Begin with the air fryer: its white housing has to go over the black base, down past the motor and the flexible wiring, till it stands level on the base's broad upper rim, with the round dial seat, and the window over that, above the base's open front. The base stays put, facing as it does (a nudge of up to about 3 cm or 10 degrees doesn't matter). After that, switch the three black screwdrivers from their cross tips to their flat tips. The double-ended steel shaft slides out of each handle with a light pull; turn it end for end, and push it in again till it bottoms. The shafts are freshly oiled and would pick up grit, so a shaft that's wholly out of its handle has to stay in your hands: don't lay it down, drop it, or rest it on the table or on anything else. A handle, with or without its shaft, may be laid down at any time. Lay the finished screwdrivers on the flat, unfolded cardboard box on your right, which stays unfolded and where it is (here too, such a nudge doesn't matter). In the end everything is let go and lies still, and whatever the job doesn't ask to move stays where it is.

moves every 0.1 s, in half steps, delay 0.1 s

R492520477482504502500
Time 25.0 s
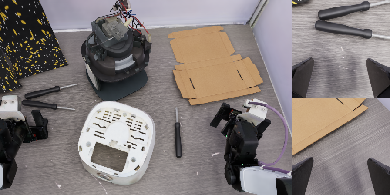C562 R586702345535529589593504462090 L421712341502543590599490502090

R485540456465506504500
R453518436455506507500
R427480432457508509500
R400430439466506512495
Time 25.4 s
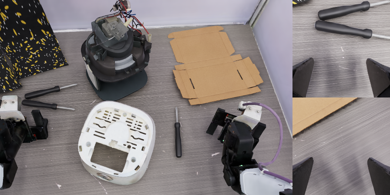C562 R581706339533543584593499464090 L421712341502543590599490502090

R394406440470506513495
R399408433468506513493
R403412429467508510500
R407416430473508509500
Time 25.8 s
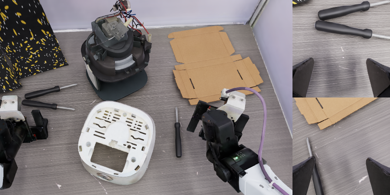C562 R559689334523553582595505470084 L421712341502543590599490502090

R407416432479510506500
R412440422486508498500
R417456414493508493500
R420476399499506488500
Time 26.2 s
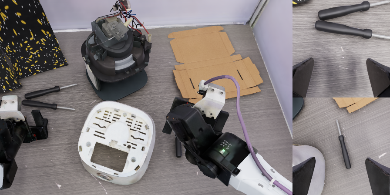C562 R538677325514561578596509475083 L421712341502543590599490502090

R423482395506504485500
R421486395508502485500
R422484401512500485500
R434490424516508486500
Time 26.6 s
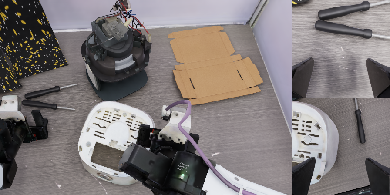C562 R519677307511564576599503483083 L421712341502543590599490502090

R444498444520516486500
R459514471522526484500
R467524488522530484500
R476518501520522486500
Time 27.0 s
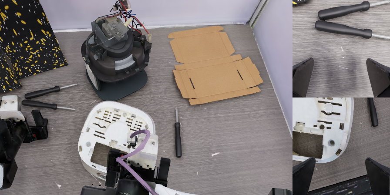C562 R507680296515562577598499482083 L421712341502543590599490502090

R481506506517514488500
R495486508515506492500
R501472510515500494500
R509470509513498493500
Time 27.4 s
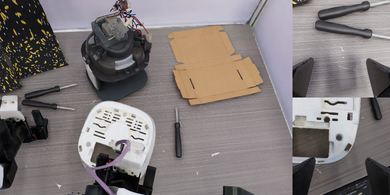C562 R501687295526558577596495472083 L421712341502543590599490502090

R509470509513498493500
R509472509513498493500
R509472509513498493500
R507474507511498493500
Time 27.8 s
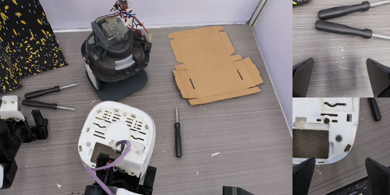C562 R502687296526558578596495472083 L421712341502543590599490502090

R506482505507498495500
R504490502
R504498502
hold
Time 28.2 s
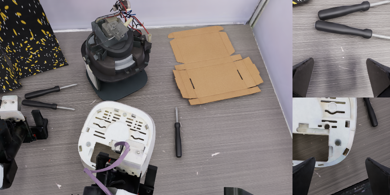C562 R502683297526553580596494473083 L421712341502543590599490502090

hold
hold
hold
hold
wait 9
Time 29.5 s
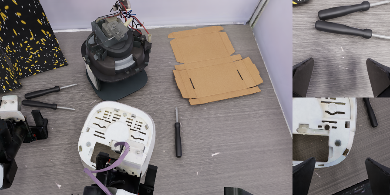C562 R502683297526553581596494473083 L421712341502543590599490502090

hold
R499514510504500502500
R496524520508502505500
R504538533512504503500
R518548542516506498500
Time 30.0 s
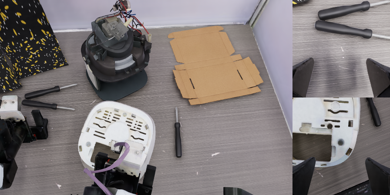C562 R501685297525553581596497473083 L421712341502543590599490502090

R525550549519508494500
R523546549521508492500
R519542544521506492500
R520540542521506492500
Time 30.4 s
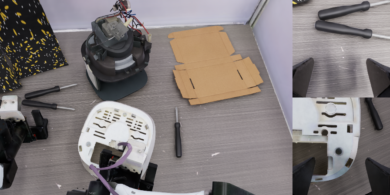C562 R504692302529549582595495469083 L421712341502543590599490502090

R522534535519506492500
R523528529515506492500
R520516520513504495500
R517512514508504497500
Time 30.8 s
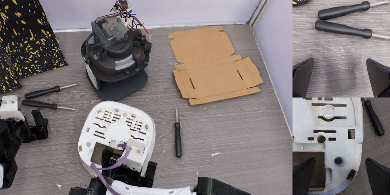C562 R505696306532543585594494467083 L421712341502543590599490502090

R517512510506504497460
R517510508504504496460
R517510508505502494460
R513510507504502496460
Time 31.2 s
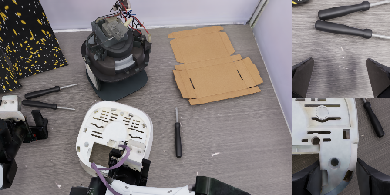C562 R506697307533542585594494467049 L421712341502543590599490502090

R513508507504502496460
R513508507504502496460
R513492509501494490490
R513474511500486484490
R514444518498476482490
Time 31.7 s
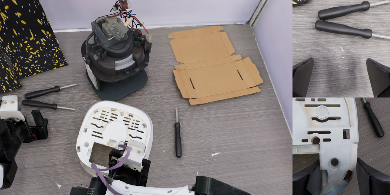C562 R506697307532541585594494467049 L421712341502543590599490502090

R516414520498468478490
R512376523502458478490
R499348528507452487490
R492322533517444494490
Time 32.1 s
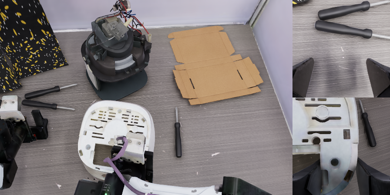C562 R508689308524543587597483481048 L421712341502543590599490502090

R492308539523440496490
R495306542524438499490
R491308541524438501490
R488322551522440504490
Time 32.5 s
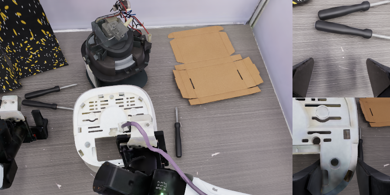C562 R511665313502537593598481506048 L421712341502543590599490502090

R484334559521440506490
R484346571521446508490
R481344578523450515490
R478338572524458523490
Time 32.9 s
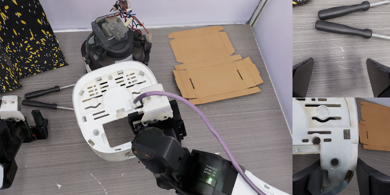C562 R514651321487535593594476523048 L421712341502543590599490502090

R479336564527466529490
R479356544525476531490
R480380532523484529490
R476406519521486526490
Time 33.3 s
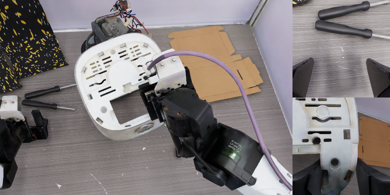C562 R517638332477532592592476531048 L421712341502543590599490502090

R475418511519488524490
R475420505519488524490
R475420505519490526490
R475418505519490526490
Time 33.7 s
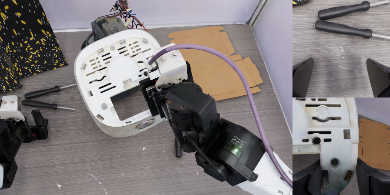C562 R517636334476532592591476533048 L421712341502543590599490502090

R477418506519492526490
R479420506519492524490
R483432506518494522490
R490452503514496518490
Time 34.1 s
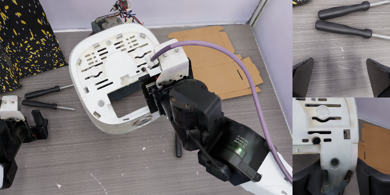C562 R515631334471527592591480535048 L421712341502543590599490502090

R496470502509500511490
R500480498505500507490
R504490498
R504496498
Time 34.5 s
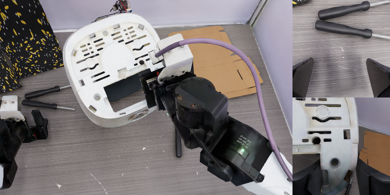C562 R513627335468521592592483535048 L421712341502543590599490502090

hold
hold
R502506500
R500506500
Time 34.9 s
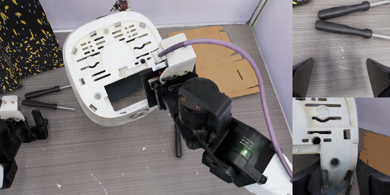C562 R514625335468520593592484535048 L421712341502543590599490502090

R500506500
R500506500
R500506500
R500506500
R500506500
R500506500
R500506500
R500506500
R490500515500492500490
R479494528500482500490
R476482570500474502490
R473470602502470504490
R478464626503472506490
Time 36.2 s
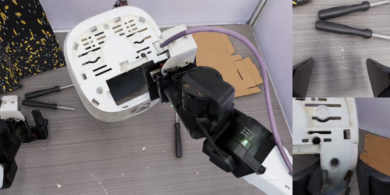C562 R514624341465521591591485539048 L421712341502543590599490502090

R482464631503474506490
R477472622504478504490
R475478616502484504490
R472496606498488502490
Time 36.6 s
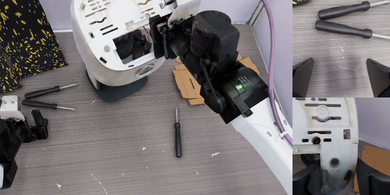C562 R515620363461520590590487542048 L421712341502543590599490502090

R471510603494490499490
R473524598490492499490
R476532592488494499490
R482544569484494498490
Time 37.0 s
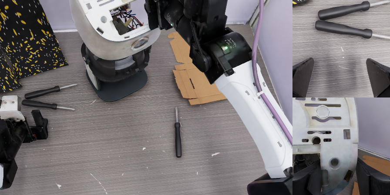C562 R512620381459520589589488543048 L421712341502543590599490502090

R487552547480494498490
R489560529478494500490
R490562521478496502490
R486564515482496502490
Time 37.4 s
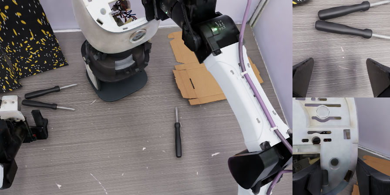C562 R511625390460526588589489544048 L421712341502543590599490502090

R485564512484498502490
R483566508488498501490
R481574506490498499490
R480592502488498497490
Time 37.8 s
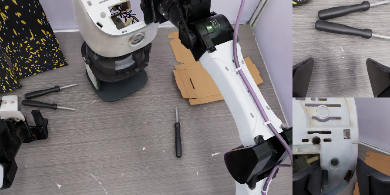C562 R510633392460533586589491545048 L421712341502543590599490502090

R478590496488496497490
R481562492492496499490
R483534490498496502490
R483508492
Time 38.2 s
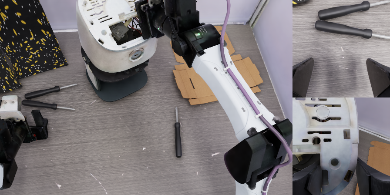C562 R510648392462543582589492545048 L421712341502543590599490502090

R483496492504496504490
R485486490506496505490
R485482490506496505490
R483484490506496505490
